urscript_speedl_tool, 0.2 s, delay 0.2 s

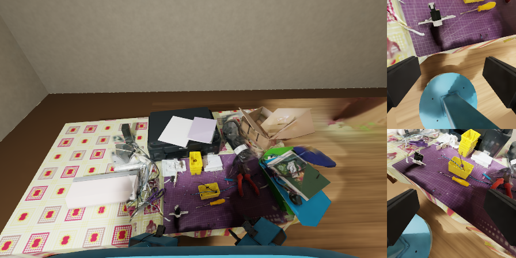R 174 754 268, -42 61 67, 76 -17 62, 72. L -98 810 242, 36 82 45, 93 -28 -23, 72. Base. Camera 933, 0 68 73, 100 0 0

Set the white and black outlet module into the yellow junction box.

speedl(in_tool([0.000, 0.000, 0.000, 0.00, 0.00, 0.00]), a=5) # right
rq_move(0) # right
speedl(in_tool([0.000, 0.000, 0.000, 0.00, 0.00, 0.00]), a=5) # left
rq_move(0) # left
set_base([0.049, 0.010, 0.00])
